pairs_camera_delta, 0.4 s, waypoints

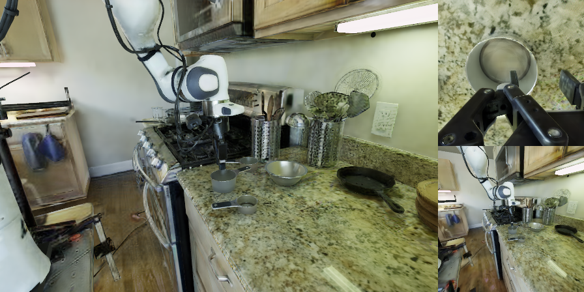R 6 63 751, 8 96 26, -18 -24 95, 50. Camera 374, -4 -94 -33

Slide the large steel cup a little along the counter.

position x=-29 y=-80 z=-52 rotation rx=-0.3 ry=-0.1 rz=+0.5 grip=+37
